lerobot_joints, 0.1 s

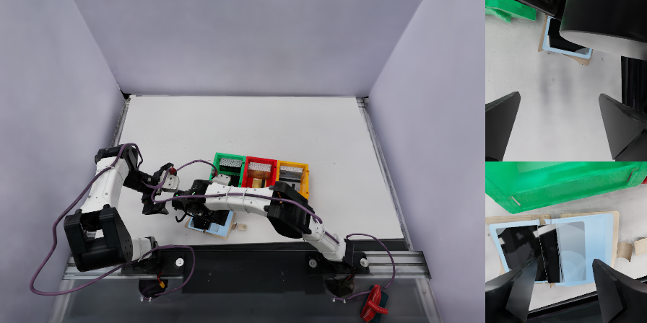R joints 73 134 113 -72 24 94, 158 112 45, 38 -15 -91, -34 -94 2, 62. L joints 12 76 56 -82 42 109, 183 254 137, -3 -68 -74, -100 4 0, 90. Camera -169 17 957, 52 -1 -86, 0 -100 1
{"right_j1.pos": 73.5, "right_j2.pos": 133.8, "right_j3.pos": 112.6, "right_j4.pos": -72.1, "right_j5.pos": 23.9, "right_j6.pos": 94.5, "right_grip.pos": 68, "left_j1.pos": 11.6, "left_j2.pos": 76.1, "left_j3.pos": 55.6, "left_j4.pos": -82.3, "left_j5.pos": 41.7, "left_j6.pos": 108.7, "left_grip.pos": 98}

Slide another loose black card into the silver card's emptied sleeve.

{"right_j1.pos": 73.5, "right_j2.pos": 132.2, "right_j3.pos": 112.0, "right_j4.pos": -72.0, "right_j5.pos": 23.9, "right_j6.pos": 94.5, "right_grip.pos": 68, "left_j1.pos": 11.6, "left_j2.pos": 76.1, "left_j3.pos": 55.6, "left_j4.pos": -82.3, "left_j5.pos": 41.7, "left_j6.pos": 108.7, "left_grip.pos": 98}
